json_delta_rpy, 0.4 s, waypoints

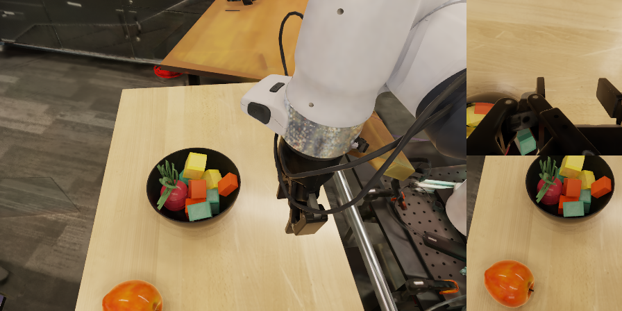R 484 76 119, 6 -2 -100, -4 100 -2, 58. Camera 594 339 552, -7 -66 -75, -99 10 0

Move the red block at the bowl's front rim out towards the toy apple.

{"arm": {"position": {"x": 78.1, "y": -101.5, "z": 2.0}, "rotation": {"roll": 1.5, "pitch": -6.2, "yaw": -2.9}, "grip": 0.65}}
